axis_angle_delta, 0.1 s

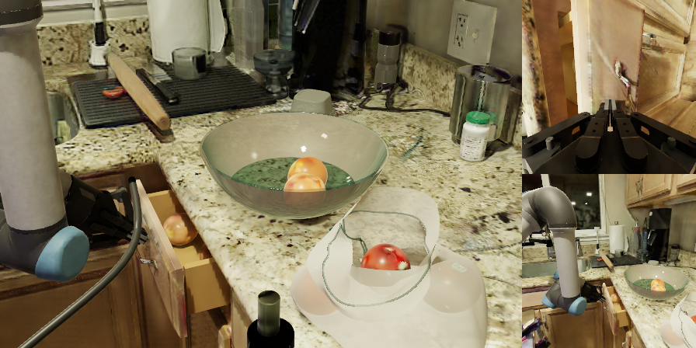R 481 250 -88, 71 -22 -67, -64 19 -74, 1. Camera 80 -570 488, 57 68 -46, 77 -64 0

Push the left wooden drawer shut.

position: 2.2 -0.7 -0.1; rotation: -0.30 -0.95 0.00 4.9; gripper: 0.0
